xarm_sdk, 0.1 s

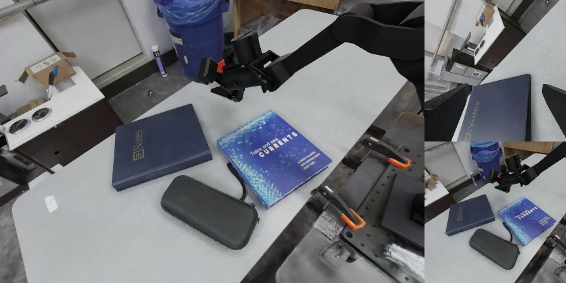R 606 -44 114, 90 18 -39, -25 -54 -81, 78. Camera 228 323 516, 45 -40 -80, -79 -60 -14
arm.set_servo_cartesian([605.6, -43.8, 114.0, -115.9, -26.1, -66.8])
arm.set_gripper_position(771)

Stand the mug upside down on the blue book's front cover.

arm.set_servo_cartesian([597.0, -54.6, 111.6, -116.9, -32.4, -67.4])
arm.set_gripper_position(787)
